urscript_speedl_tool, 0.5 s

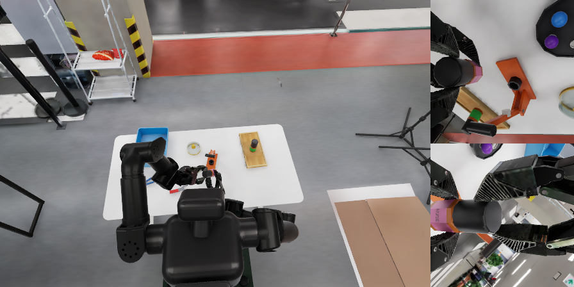R -15 1305 634, -21 10 97, 70 -68 22, 44. L -48 1263 605, 56 71 43, 25 -64 72, 43. Camera 1405, 0 84 54, 100 -1 0

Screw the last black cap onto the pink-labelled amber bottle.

speedl(in_tool([0.001, -0.001, 0.000, 0.00, 0.00, 0.00]), a=5) # right
rq_move(255) # right
speedl(in_tool([0.003, 0.003, 0.000, -0.01, 0.01, 0.35]), a=5) # left
rq_move(255) # left
